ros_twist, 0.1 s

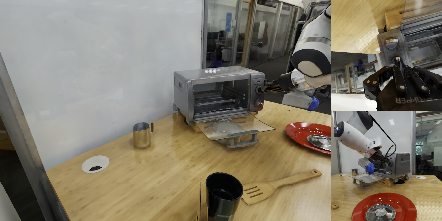R 631 -280 179, 81 -30 -50, 47 85 25, 10. Camera 315 553 434, 70 -58 -41, -65 -76 -2

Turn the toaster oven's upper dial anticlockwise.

twist: {linear: {x: 0.000, y: 0.000, z: 0.000}, angular: {x: 0.00, y: 0.00, z: 0.00}}
gripper: {position: 0.000}
